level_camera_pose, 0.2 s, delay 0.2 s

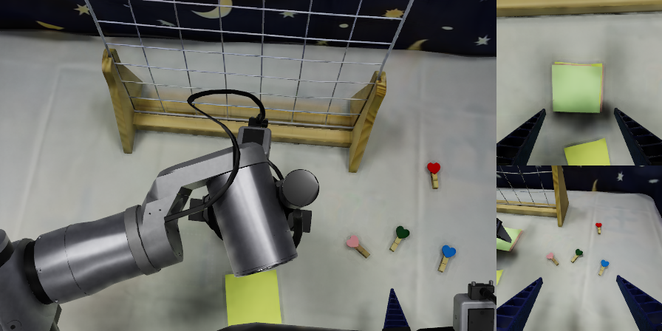R 238 767 94, -6 58 81, 100 0 7, 103. L 4 833 211, 3 97 26, 99 0 -11, 95. Camera 876, 0 94 33, 100 0 0
R559692274494558581600500507103 L501708303503597526599500489095

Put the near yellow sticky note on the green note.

L501710279499596526600500506097
